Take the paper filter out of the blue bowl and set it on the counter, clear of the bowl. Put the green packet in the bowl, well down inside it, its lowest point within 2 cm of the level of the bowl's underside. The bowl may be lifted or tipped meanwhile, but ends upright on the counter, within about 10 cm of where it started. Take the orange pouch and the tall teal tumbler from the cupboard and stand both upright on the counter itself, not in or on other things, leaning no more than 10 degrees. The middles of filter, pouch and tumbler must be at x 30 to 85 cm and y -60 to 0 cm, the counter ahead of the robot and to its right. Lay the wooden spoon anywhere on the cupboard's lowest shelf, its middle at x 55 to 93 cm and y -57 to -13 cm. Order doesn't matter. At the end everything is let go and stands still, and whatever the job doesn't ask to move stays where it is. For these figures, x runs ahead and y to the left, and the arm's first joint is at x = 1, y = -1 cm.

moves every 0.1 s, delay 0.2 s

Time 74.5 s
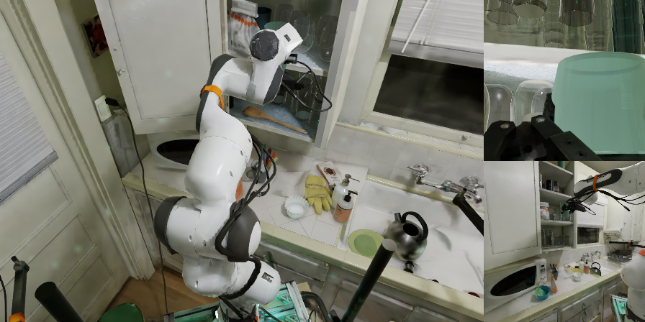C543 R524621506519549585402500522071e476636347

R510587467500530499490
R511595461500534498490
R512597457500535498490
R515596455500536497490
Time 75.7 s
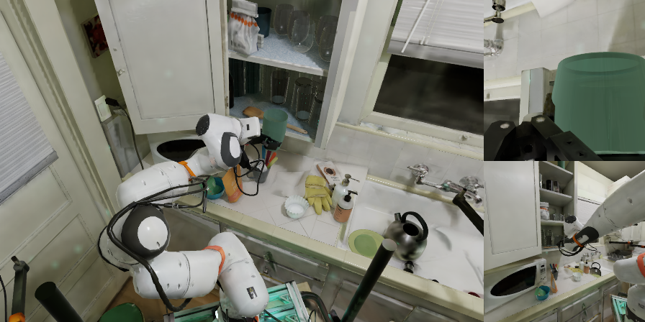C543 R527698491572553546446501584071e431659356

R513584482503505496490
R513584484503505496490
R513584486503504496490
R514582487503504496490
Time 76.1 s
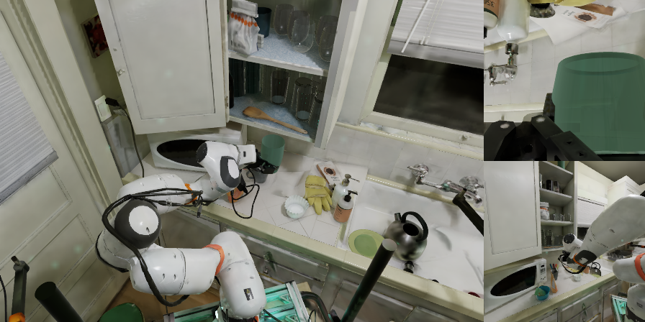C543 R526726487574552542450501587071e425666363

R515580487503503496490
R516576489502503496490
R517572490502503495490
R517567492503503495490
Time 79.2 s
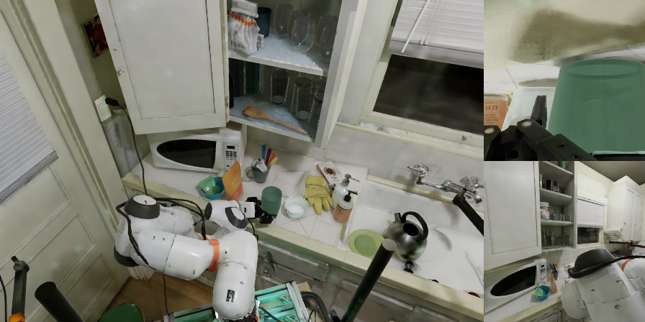C543 R530793483578548541453501588089e415705394

R496494499
R494492497
R485487492
R477482487
R467473479
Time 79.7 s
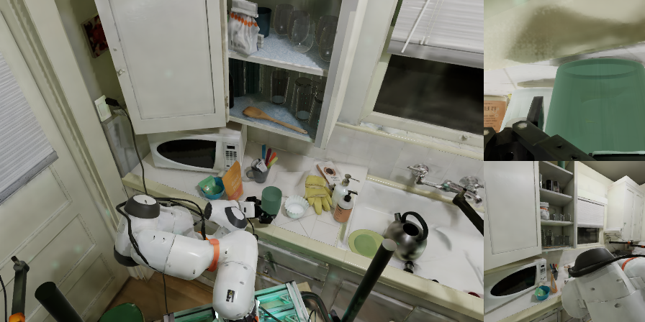C543 R529792484577548541453500588089e415704392

R461466471
R460462467
R462462465
R472469469497502500500
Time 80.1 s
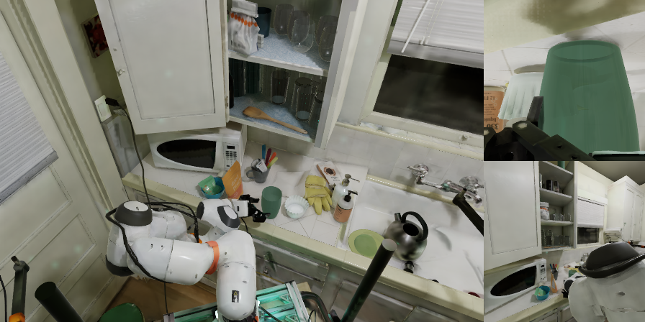C543 R520785481577548543452499588089e412699381

R482477475497502500500
R493486482497502500500
R500492489497502500500
R503496493497502500500
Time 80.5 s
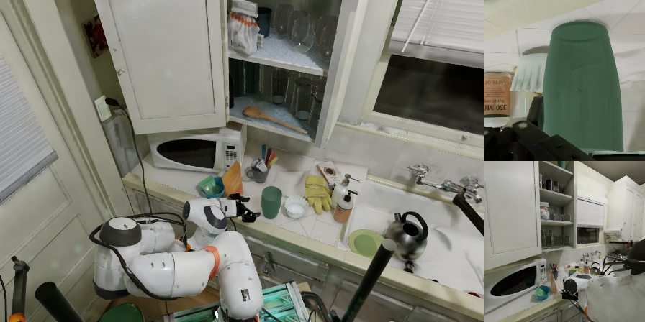C543 R510777474577548543451498587089e412692363

R504497495497502499500
R503498495497502499500
R502498495497502499500
R501498497
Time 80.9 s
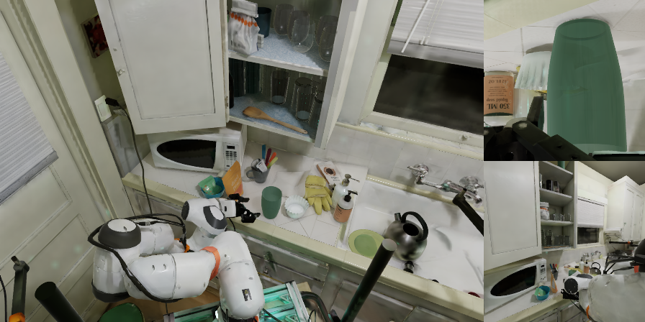C543 R510776473577548543452498588089e413690361

R499498498
R497499499
R497500500
hold
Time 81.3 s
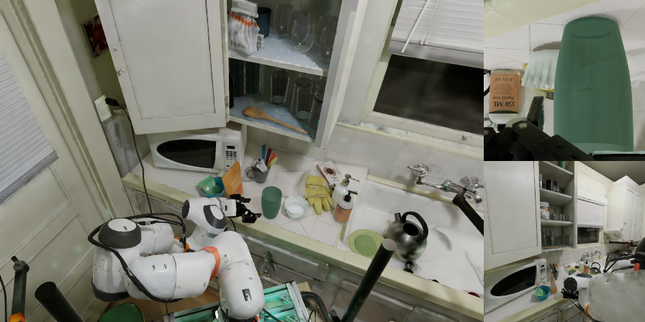C543 R511775472578548540454500589089e413689360

hold
hold
hold
hold
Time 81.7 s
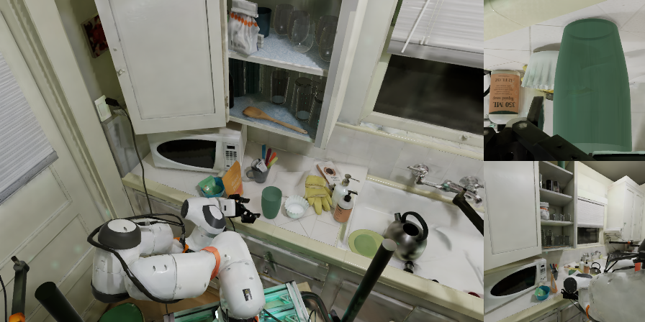C543 R511775472577549540453501588089e413689360

hold
hold
hold
hold
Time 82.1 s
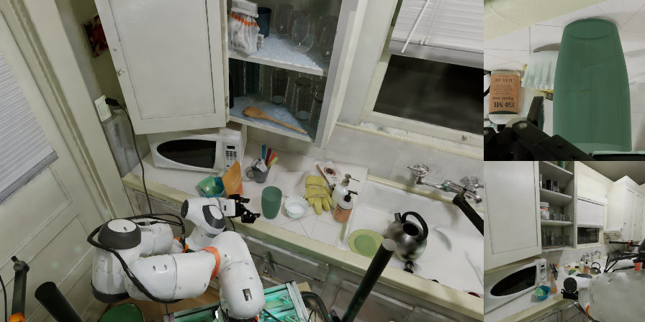C543 R510775472577549540453501588089e413689360

hold
hold
hold
hold
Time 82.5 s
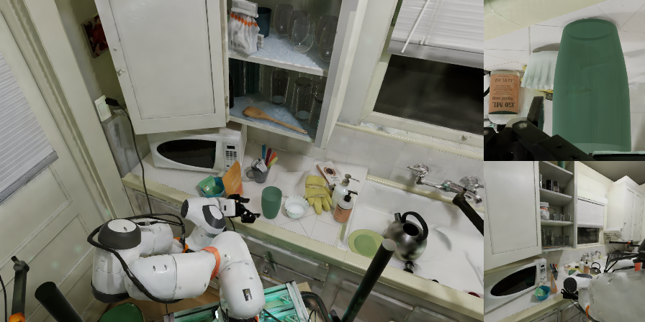C543 R510775472577549540453501588089e413689360

hold
hold
hold
hold
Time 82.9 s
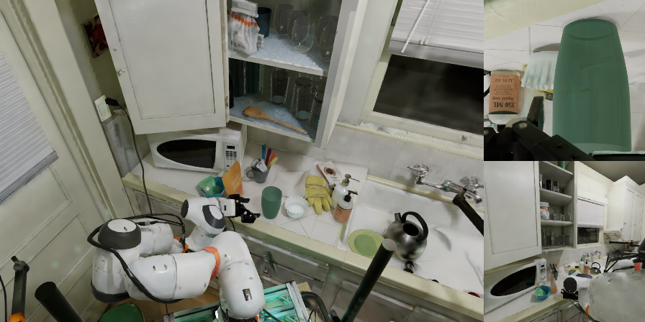C543 R510775472577549540453501588089e413689360

done
